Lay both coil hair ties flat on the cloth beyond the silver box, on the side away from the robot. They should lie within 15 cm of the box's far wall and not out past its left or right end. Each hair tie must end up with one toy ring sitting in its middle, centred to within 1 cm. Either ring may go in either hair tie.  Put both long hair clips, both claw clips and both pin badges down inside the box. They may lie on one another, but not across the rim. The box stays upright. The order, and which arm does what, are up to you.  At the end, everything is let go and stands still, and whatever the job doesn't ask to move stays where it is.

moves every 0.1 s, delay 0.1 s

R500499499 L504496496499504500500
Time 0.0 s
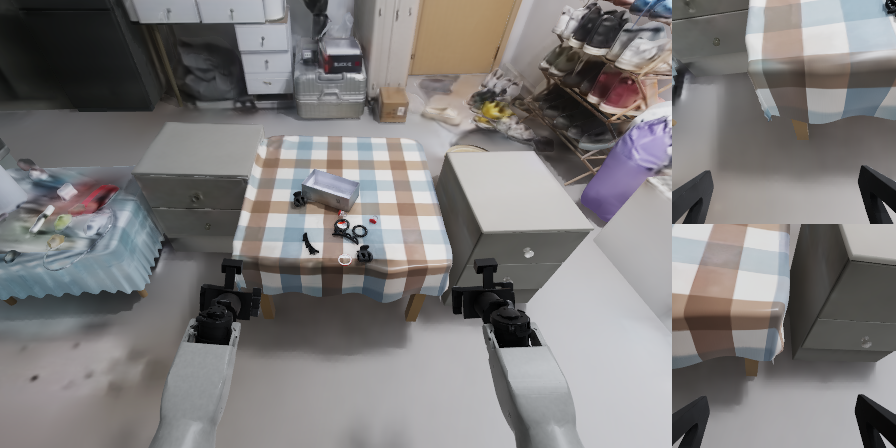C547 R591680366508558581599485501089e582653213 L441684364490562578599516500089e450653213 E500547

R503499497 L506492493497508500500
R503498495 L511487488495516501500
R504496494 L507482486494521502500
R504494492 L505479484492526503500
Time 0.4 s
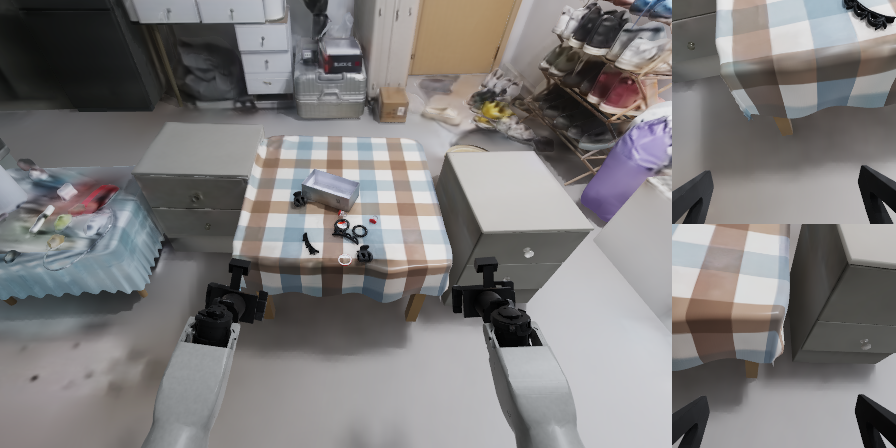C547 R591678366508558581599485501089e582653213 L448681361502566575598514485089e443652212 E500547

R504495489 L507478483491530504500e415472509
R504493488 L511478482490534505500e409463517
R504492487 L513476481489538506500e405454526
R505490486 L511473481489541508500e402444535
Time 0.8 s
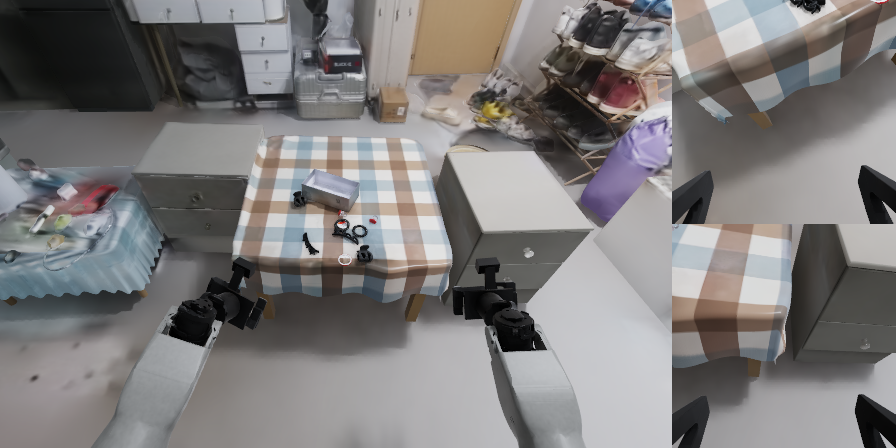C547 R590674362507558581599485501089e582653210 L454676355523572565587514453089e420645214 E500547

R505490485 L511472479488545510500e402435543
R505490484 L511471476488548512500e406429550
R505489484 L510469474487551513500e413425556
R506489485 L507468473488553516500e422424559
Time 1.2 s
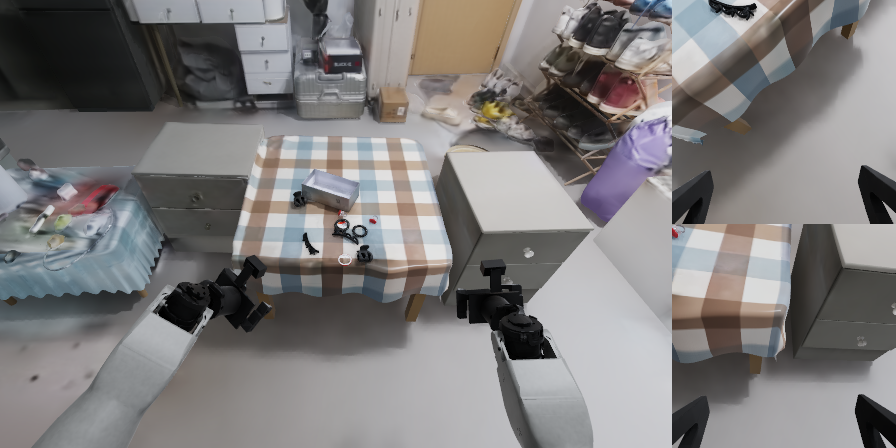C547 R590670358507558581599485501089e582653206 L460672352537577551570513430089e405636222 E500547

R505489485 L503467473489554518500e433425561
R506490486 L500465474490553519500e446431560
R505491486 L500465474491552519500e460438557
R505492488 L502464473493553520500e470445555
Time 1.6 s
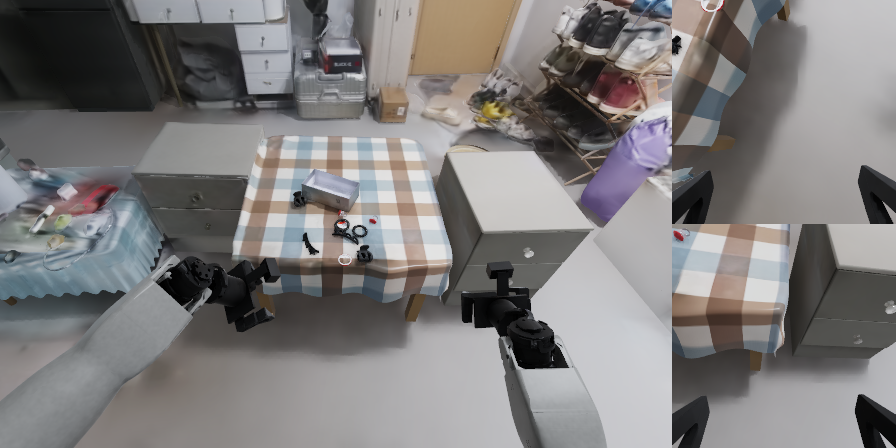C547 R590665353507558581599485501089e582653202 L467665345546585525529512405089e390622236 E500547

R505492489 L504463472494553521500e479452554
R505494490 L505461472496551521500e485457550
R506495491 L506459474498548520500e490461547
R505498493 L505462478499540517500e492466540
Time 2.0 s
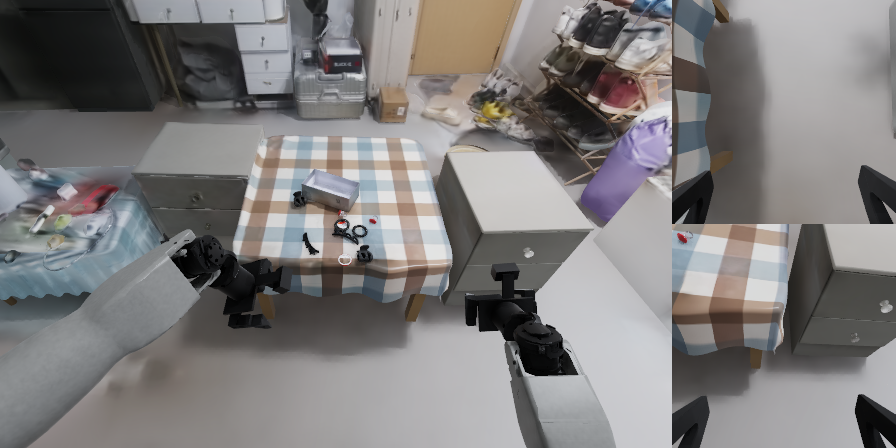C547 R590662350507558581599485501089e582653200 L471659338542591506492510401089e386614246 E500547

R505499495 L504466483500532514500e494471533
R505500497 L500474491501520510500e495479522
R505500498 L497483500502509505500e496487512
R505501498 L494492505
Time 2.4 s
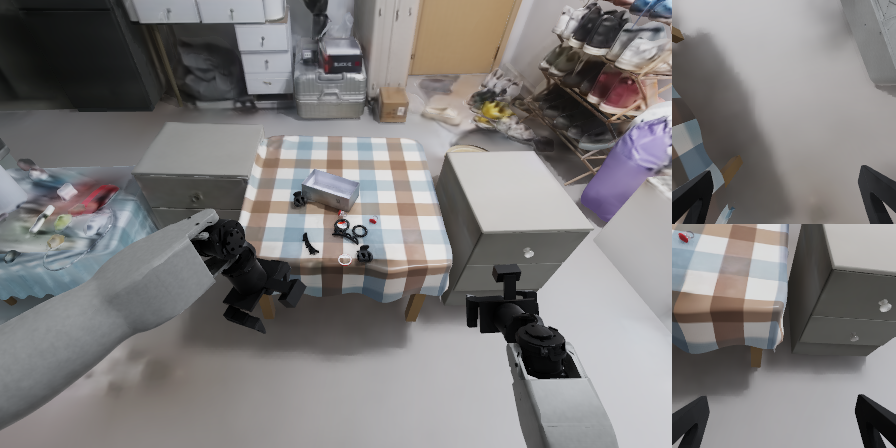C547 R590662349507558581599485501089e583653199 L474650332529595495459507409089e385607255 E500547

R505501498 L493499502
R504500498 L494500501
R502500499 L495500501
L495500501
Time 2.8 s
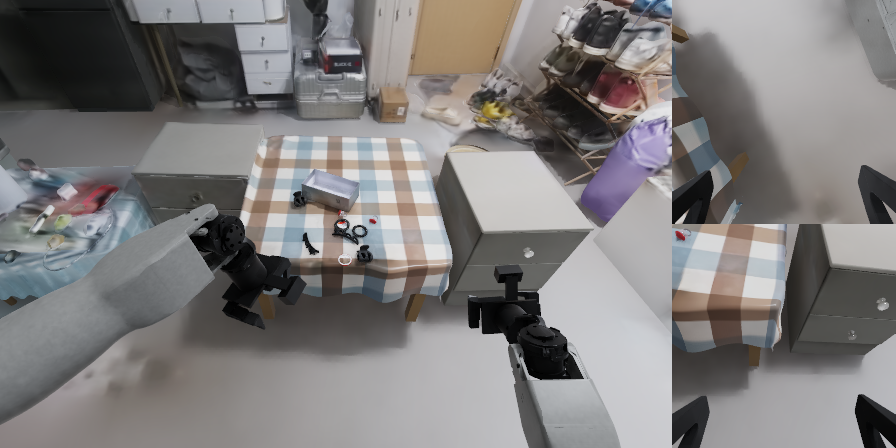C547 R591662349508558581599485501089e583652198 L474649333529596496459509409089e385606256 E500547

L496500501
L497500500
hold
hold
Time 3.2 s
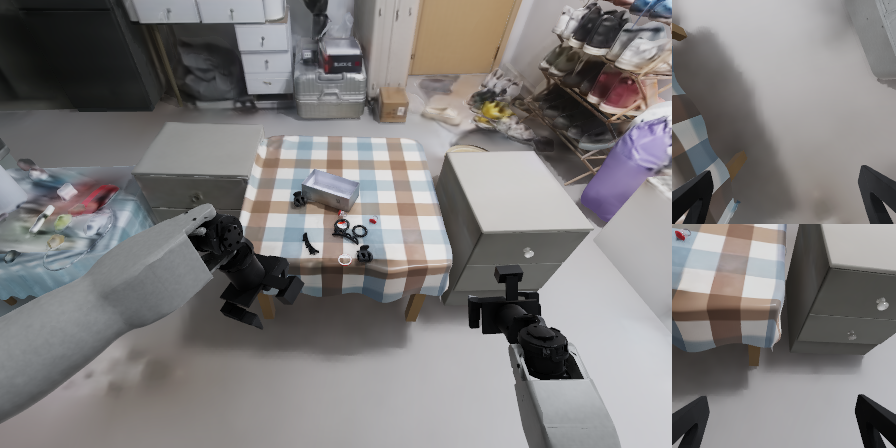C547 R591662349508558581599485501089e583652198 L473649333528596495459508409089e385605256 E500547

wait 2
B505499500
B510497500
B514496500
B518495500
B519494500
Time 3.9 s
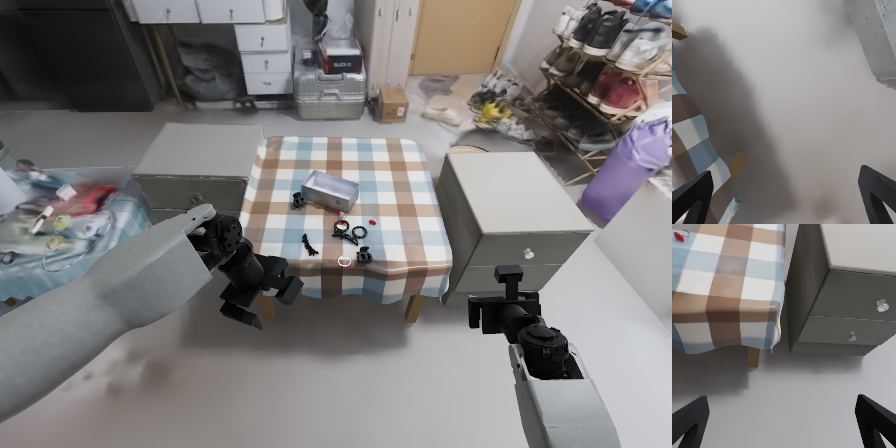C547 R591662350508558581599485501089e583652199 L473649334528596495459508409089e385605257 E500547

B519494500
B519494500
B519494500
B519494500
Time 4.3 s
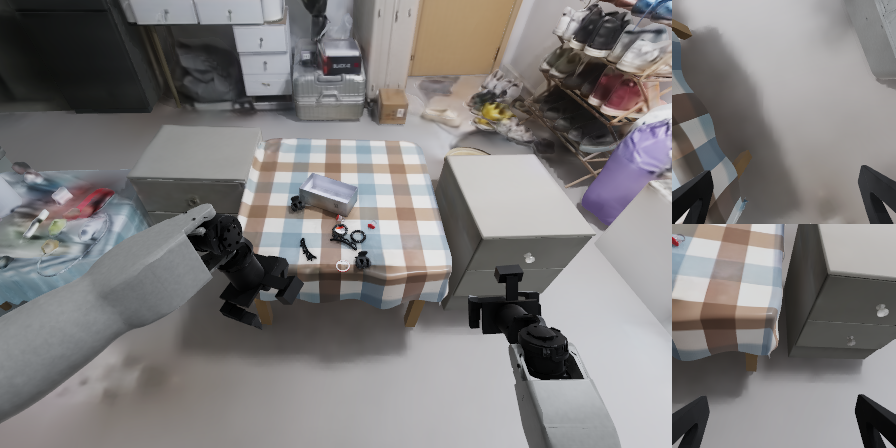C547 R592661349509558581599485500089e583652199 L474648334528596495458508409089e385604258 E500547

B519494500
B519494500
B519494500
B519494500
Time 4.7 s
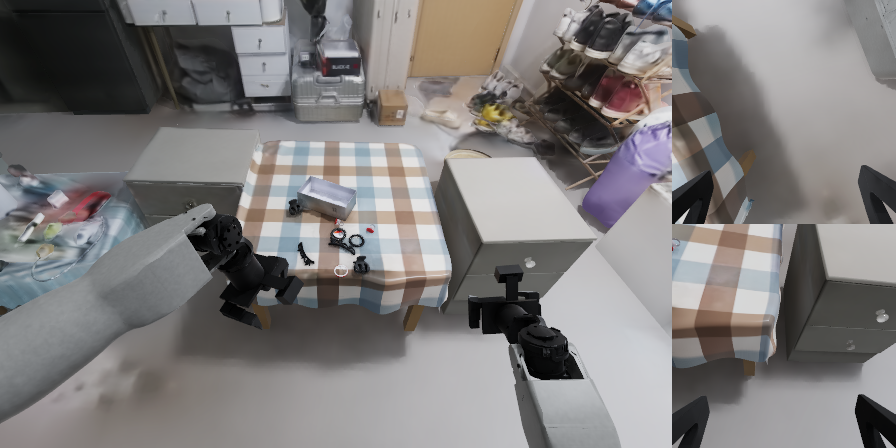C546 R590661349509558581599485500089e580651198 L471648334528596495458508410089e382604258 E500547

B519495500
B519495500
B519495500
B519494500
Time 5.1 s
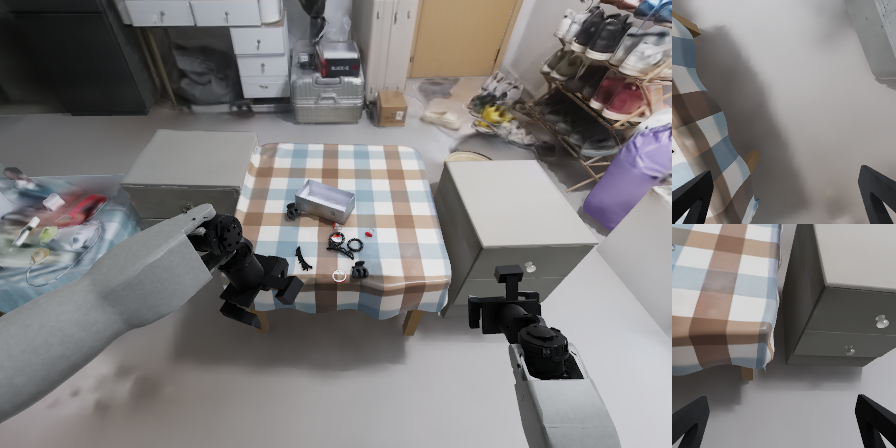C547 R592659350509558581599485500089e583650199 L474647335528596495458508410089e385603259 E500547

B519494500
B520494500
B520494500
B520494500
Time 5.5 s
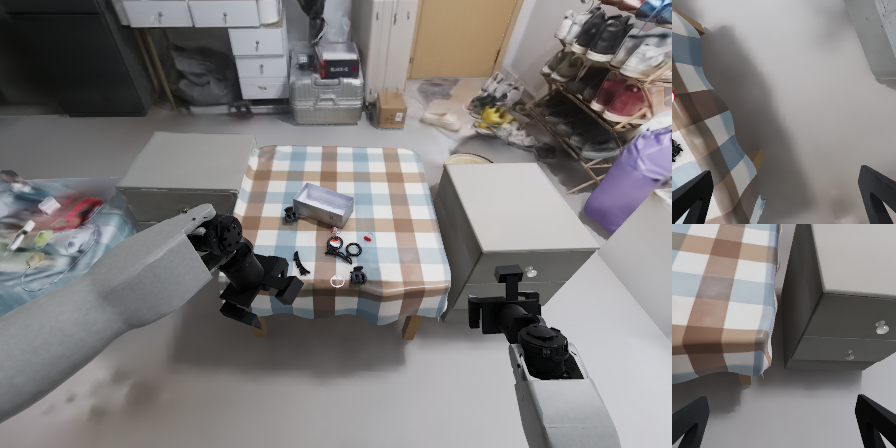C548 R589664348509558581599485500089e580655198 L471651334528596495458508410089e382607258 E500547

B519494500
B519494500
B519494500
B519494500
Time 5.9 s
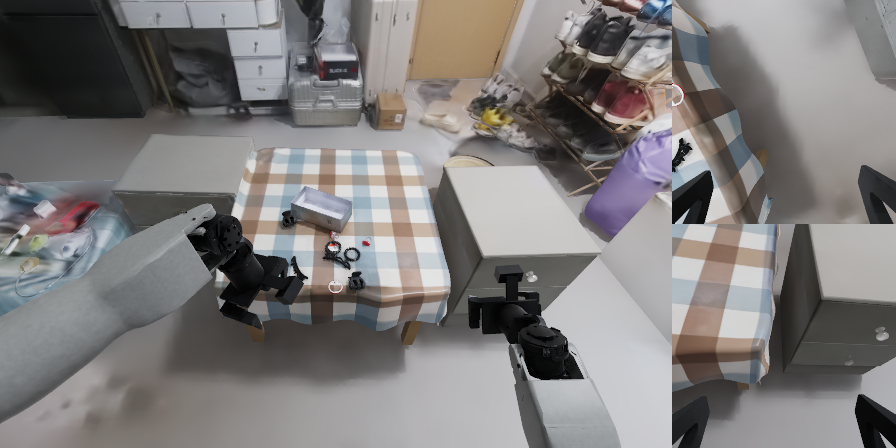C547 R590664347508558581599485501089e582654197 L472651331528596495459508409089e384607254 E500547

B519494500
B519494500
B519494500
B519494500
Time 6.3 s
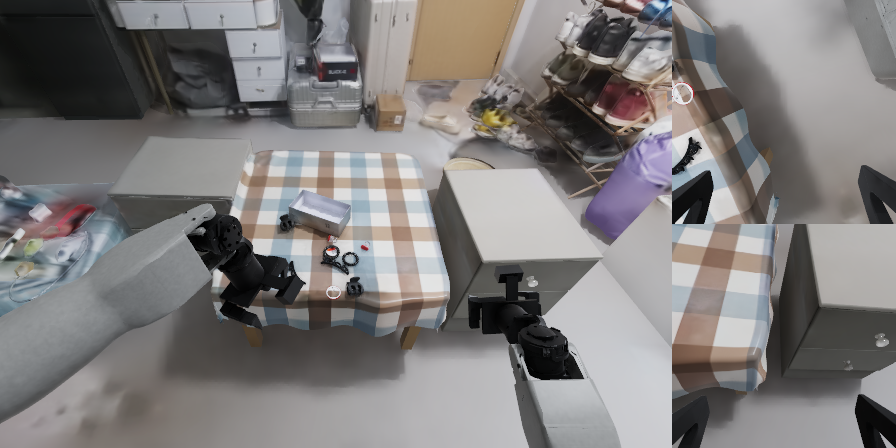C547 R588661349509558581599485500089e579652199 L470648334528596495458508409089e381604257 E500547

B519494500
B519494500
B519495500
B519495500
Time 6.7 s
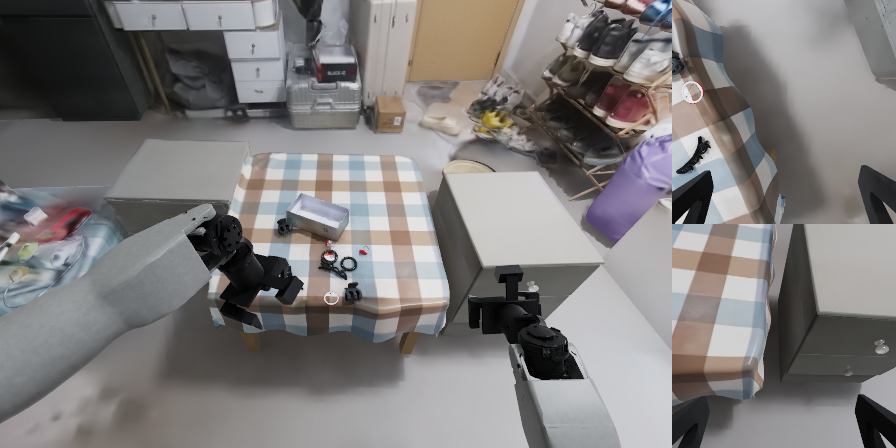C547 R589662347508558581599485501089e581653197 L471649331528596495459508409089e382605254 E500547

B519495500
B519494500
B519494500
B519494500
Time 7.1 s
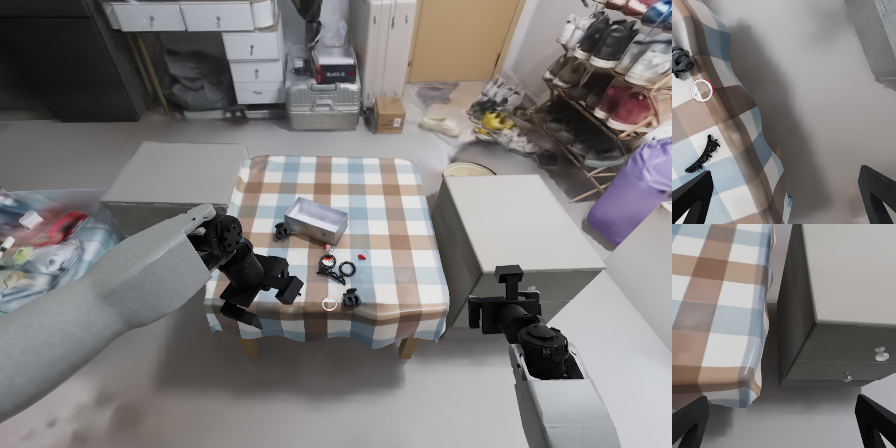C547 R589662346509558581599485499089e579653196 L471649332528596495457508410089e382605256 E500547

B519494500
B519494500
B519494500
B519494500
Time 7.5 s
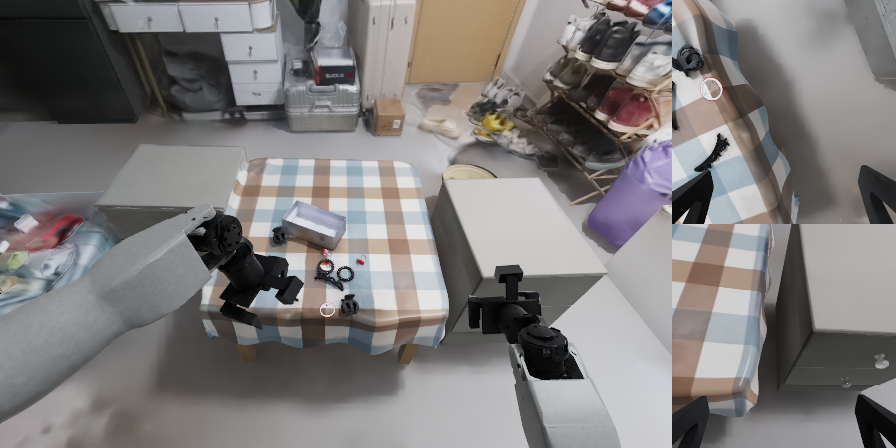C547 R590661347509558581599485500089e580652197 L472648333528596495458508410089e382605257 E500547

B519494500
B519494500
B519494500
B519494500
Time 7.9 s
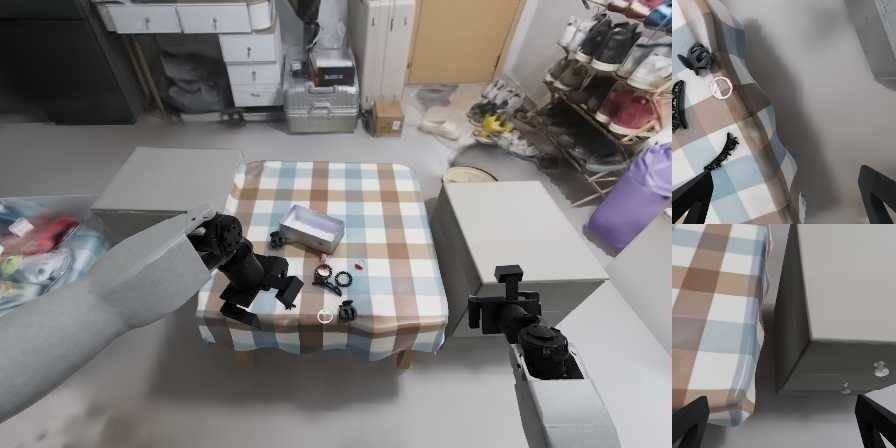C547 R589662348509558581599485500089e579653198 L471649333528596495458508410089e381605257 E500547

B519494500
B519494500
B519494500
B520494500
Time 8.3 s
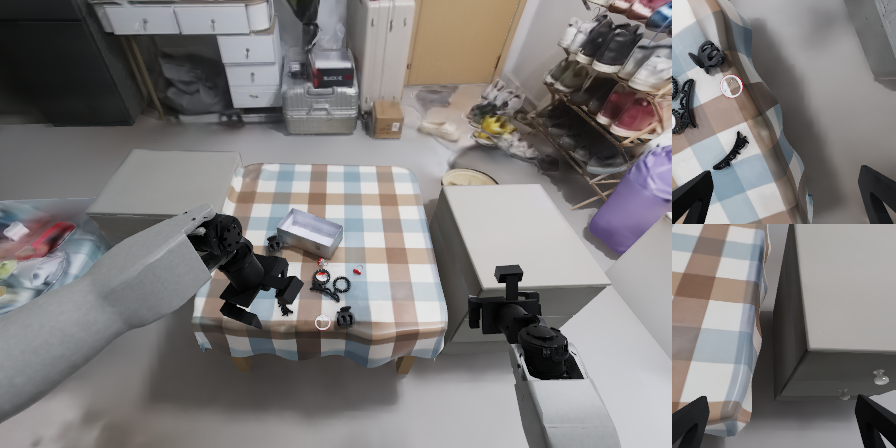C547 R590662349508558581599485501089e582652198 L472649333528596495459508409089e383605256 E500547

B520494500
B520495500
B519495500
B519495500
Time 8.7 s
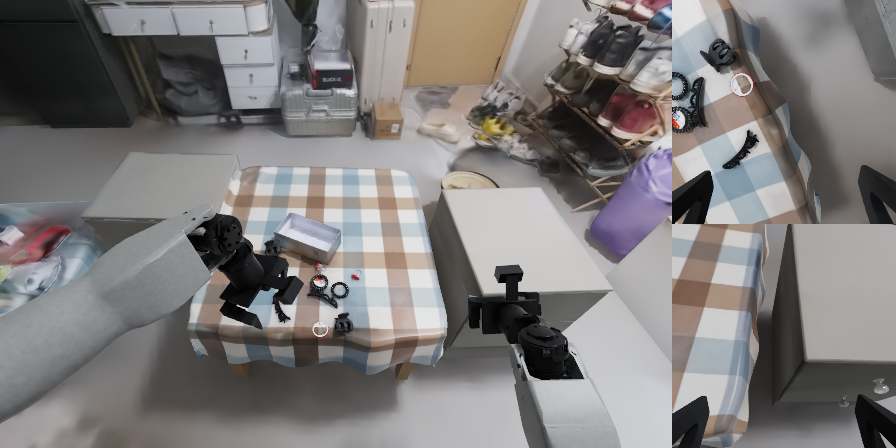C547 R590661348509558581599485500089e581652197 L472649333528596495458508410089e383605257 E500547

B519494500
B519494500
B519494500
B519494500
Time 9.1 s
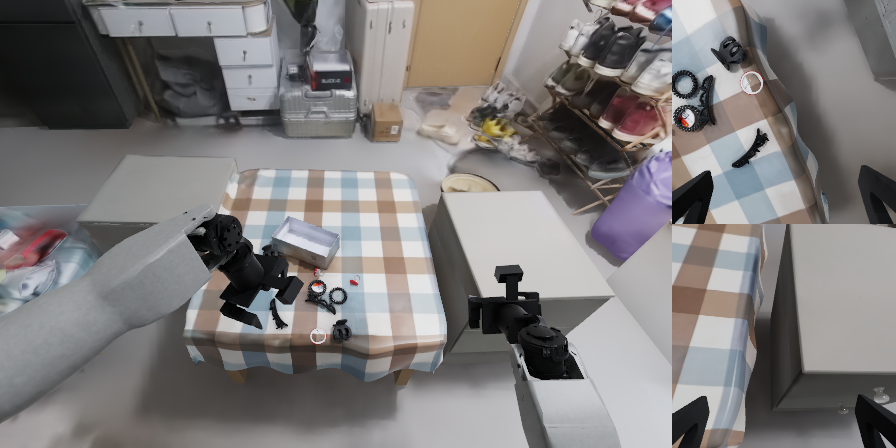C547 R588661347509558581599485500089e580652197 L470648332528596495458508409089e381605256 E500547

B519494500
B519494500
B519494500
B519494500
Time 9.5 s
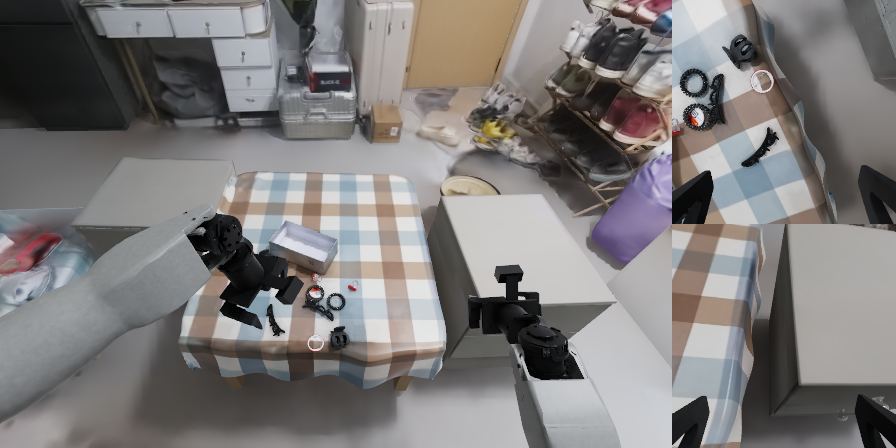C547 R590660354508558581599485501089e583650203 L472647338528596495459508409089e384603260 E500547

B519494500
B519494500
B519494500
B519494500
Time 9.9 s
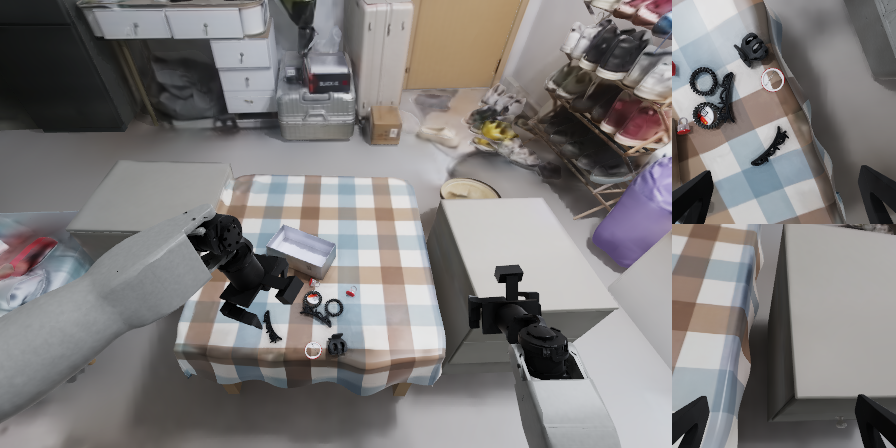C548 R590663349508558581599485501089e583654198 L472651333528596495459508409089e384607255 E500547

B519494500
B519494500
B519494500
B519494500
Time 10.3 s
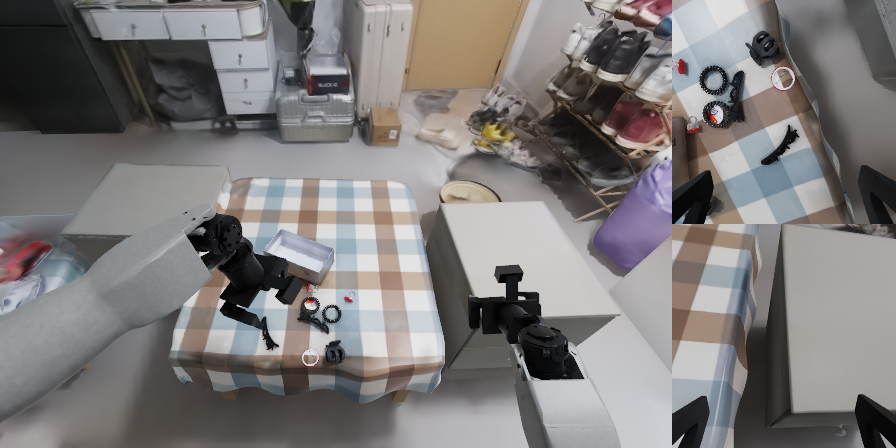C547 R590664343509558581599485500089e581654192 L472651328528596495458508410089e383607252 E500547

B519495500
B519495500
B519495500
B519494500
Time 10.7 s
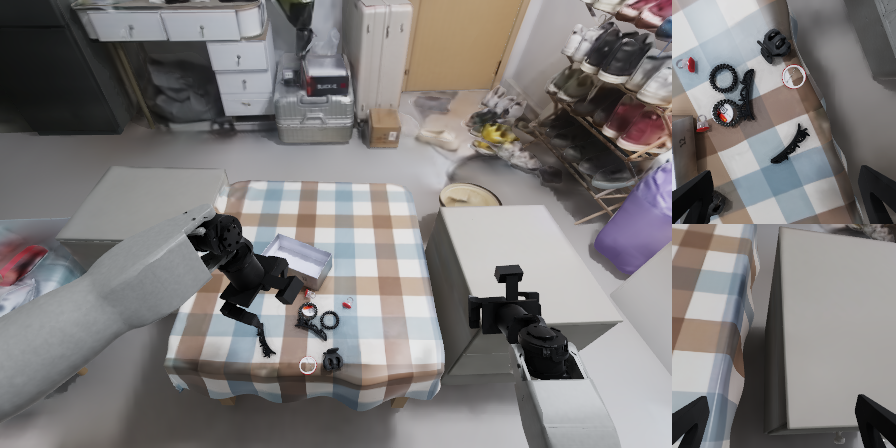C546 R592660348510558581599485498089e580650197 L473647335528596495457508410089e383603260 E500547

B519494500
B519494500
B519494500
B520494500
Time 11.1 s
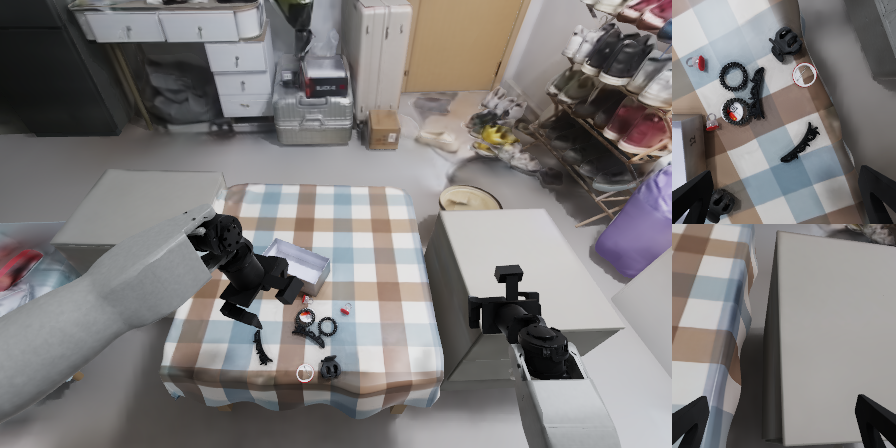C547 R590660348509558581599485500089e580650198 L471647333528596495458508410089e382603257 E500547

B520494500
B520494500
B519494500
B519494500
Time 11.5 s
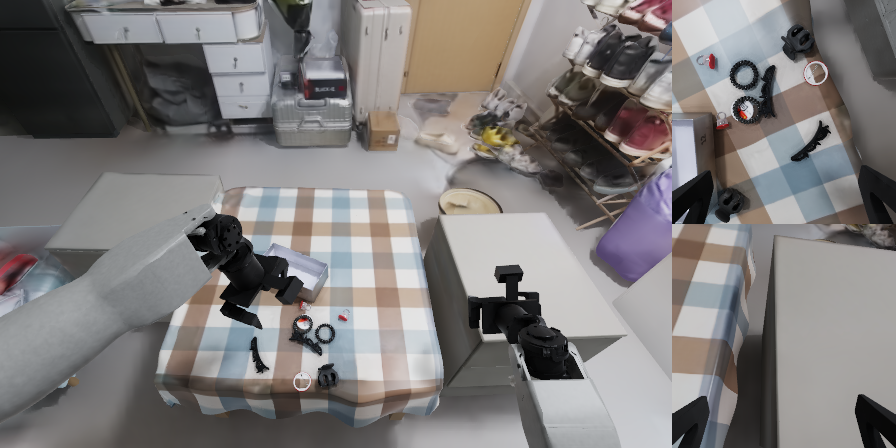C547 R591660351509558581599485499089e581650201 L473647337528596495458508410089e383603261 E500547

B519494500
B519494500
B519494500
B519494500
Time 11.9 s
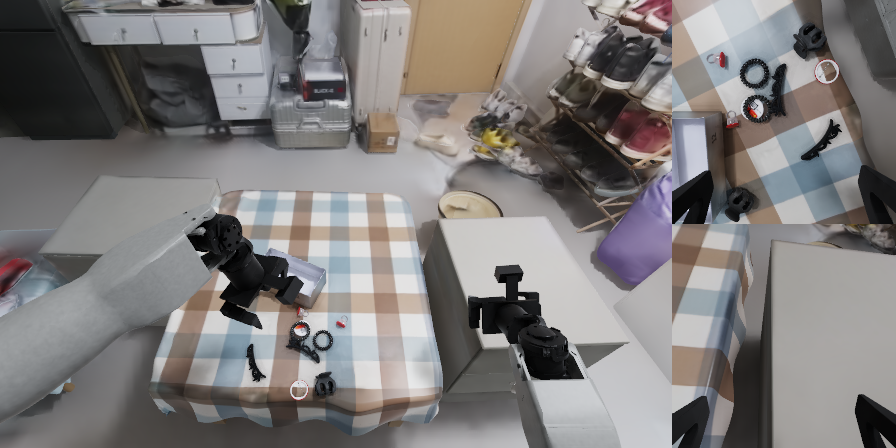C547 R591665344509558581599485500089e582655193 L472652329528596495458508409089e384608252 E500547

B519494500
B519494500
B519494500
B519494500
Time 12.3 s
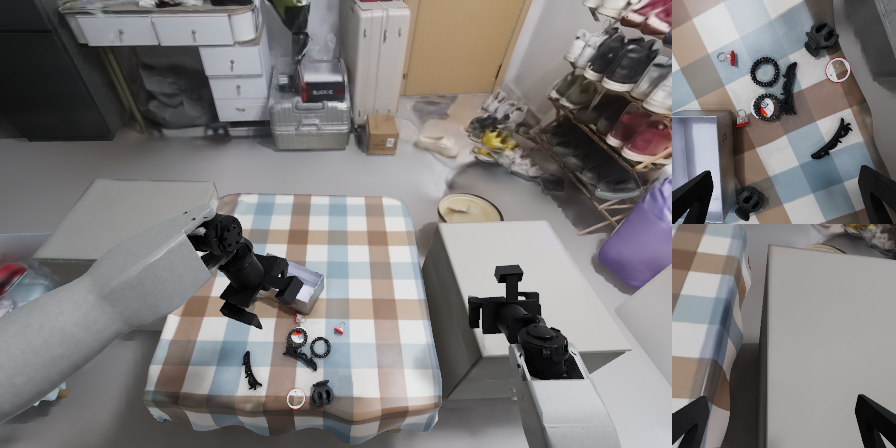C547 R587664348509558581599485500089e578654198 L469651333528596495458508409089e380607256 E500547

B519495500
B519495500
B519495500
B519494500
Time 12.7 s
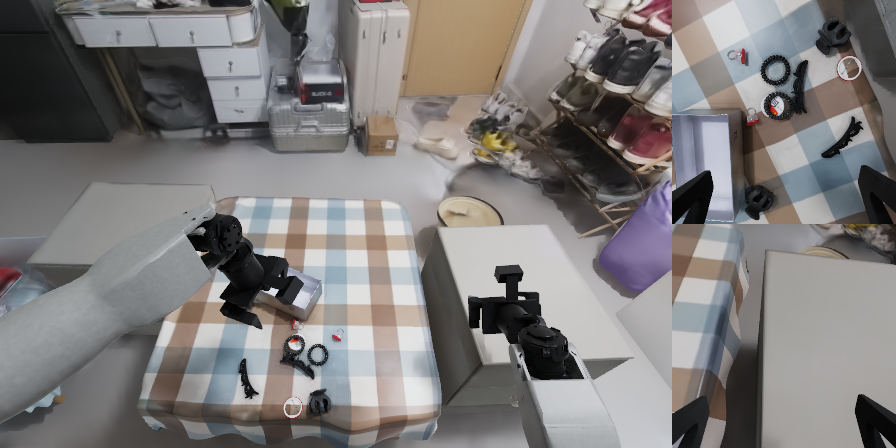C547 R592662345510558581599485499089e582653195 L474649331528596495457508410089e384605256 E500547

B519494500
B515495500
B510497500
B505498500
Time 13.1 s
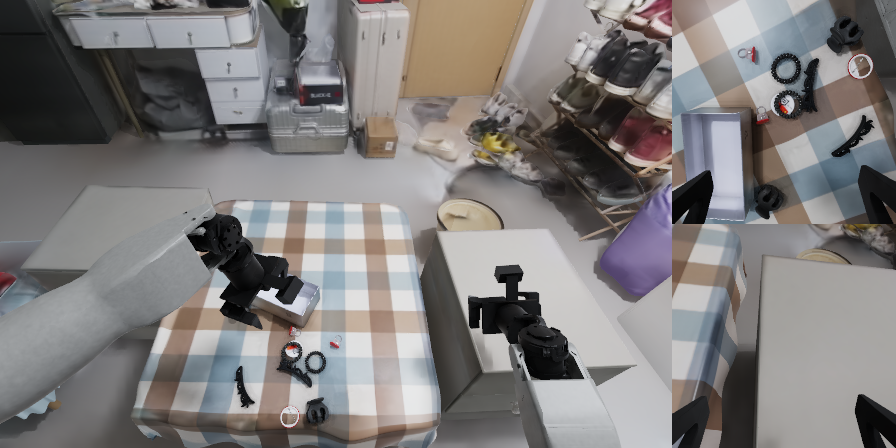C547 R588664346509558581599485500089e579655195 L470651331528596495458508410089e381608254 E500547

hold
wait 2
L504505495500502501500
L507510489500504502500
L514520478501511504500
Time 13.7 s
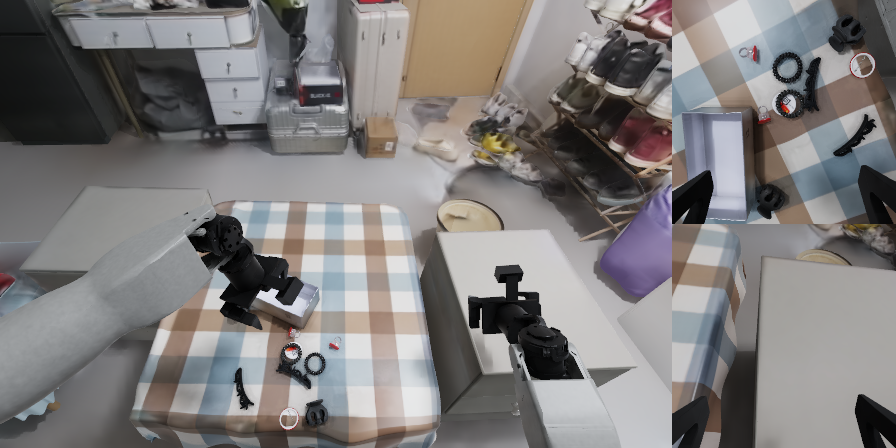C547 R588664346509558581599485500089e579655195 L470653330527596495457507410089e381608254 E500547

L520527470501517506500
L526535460503525509500e507505506
L532538457504530510500e511506510
L532535458506531510500
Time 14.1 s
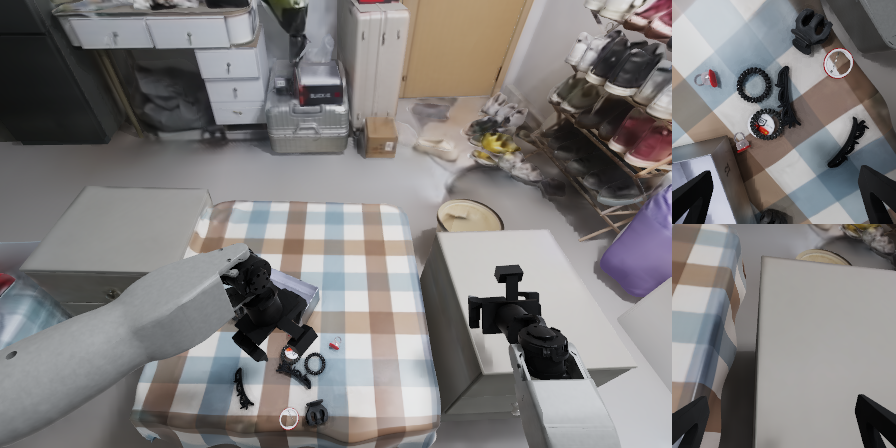C547 R588664346509558581599485500089e579655195 L478669313511599491429502429089e384611255 E500547

L532531464509530508500
L531533464507523505500
L528536464504517503500
L518532477501509501477e511511501
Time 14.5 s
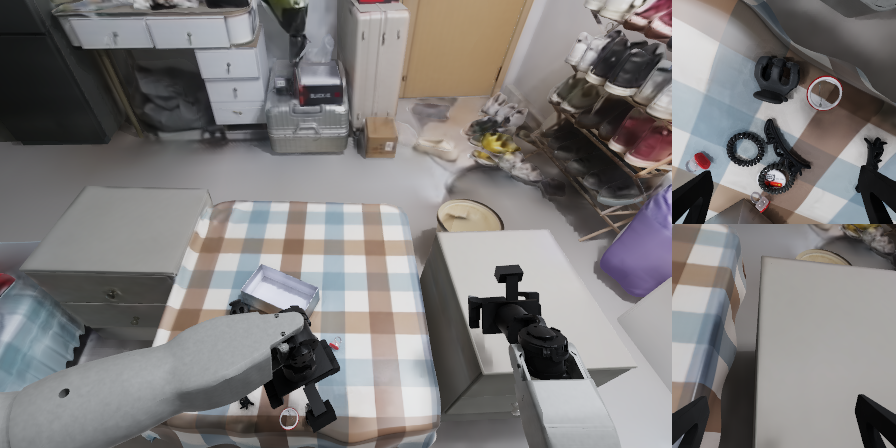C547 R588664346509558581599485500089e579655195 L488682299501600500410501457089e389616256 E500547

L509529490500503501477e507507501
L502519501500499500487
L500511506
L500509501
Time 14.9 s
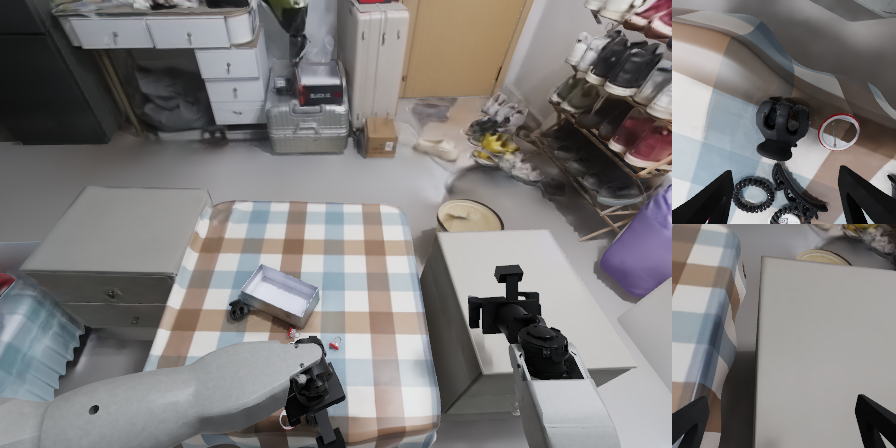C547 R588664346509558581599485500089e579655195 L491690297501600500409501460065e392619256 E500547

L500509499
L500506499
L500503499
hold
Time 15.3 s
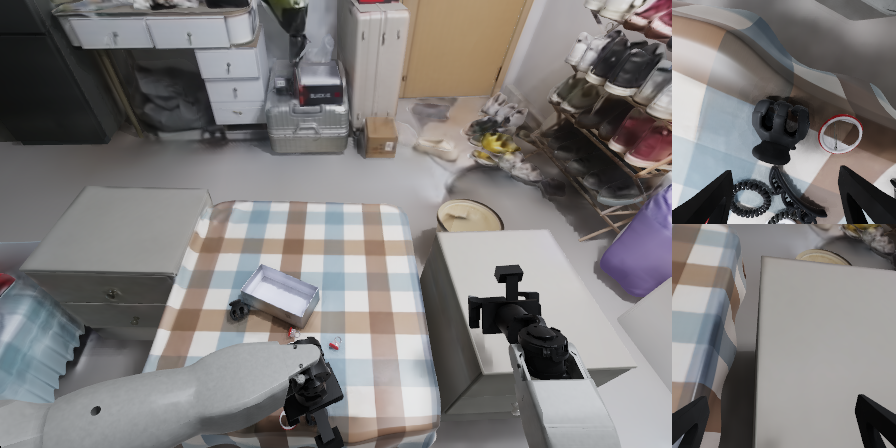C547 R588664346509558581599485500089e579655195 L490692297501600500409501459065e392619255 E500547

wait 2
L502502498501507500500
L503504497501513500500
L505513497500515500500
L506521501501514500500
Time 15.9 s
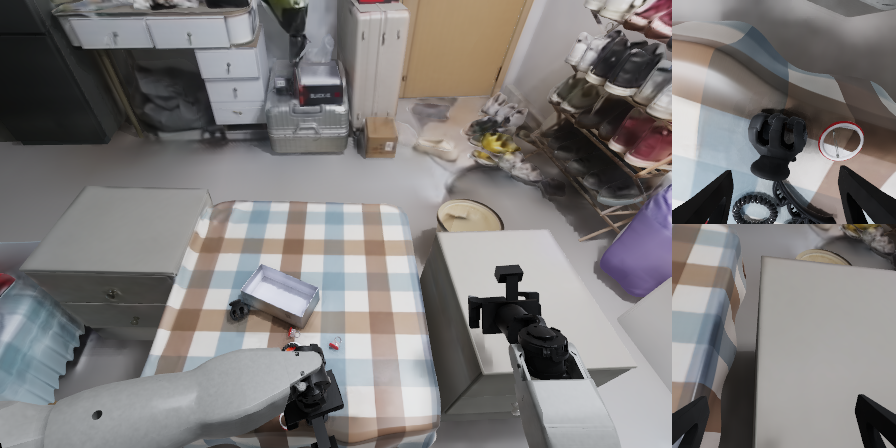C547 R588664346509558581599485500089e579655195 L491695295501600500404501473065e392620256 E500547

L504525502501508501500
L502524499
L501517501
L500513500
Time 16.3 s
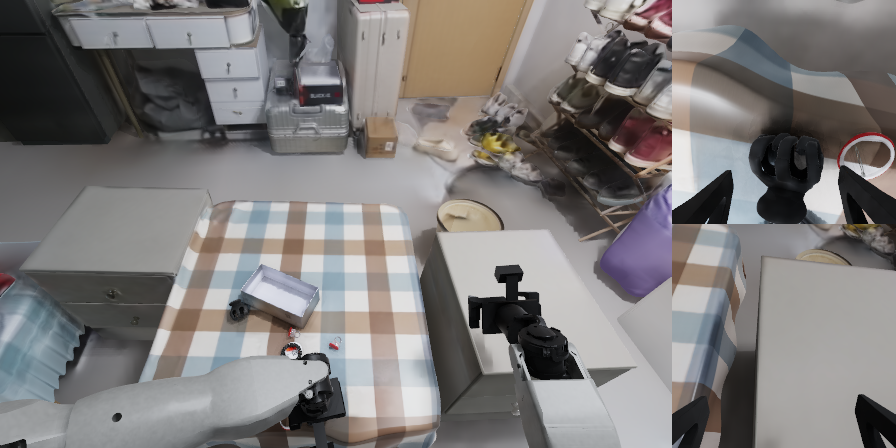C547 R588664346509558581599485500089e579655195 L492704296500600501402501479065e395621256 E500547

L500510499
L501508499
L501504499500500500460
L501502499500500500460
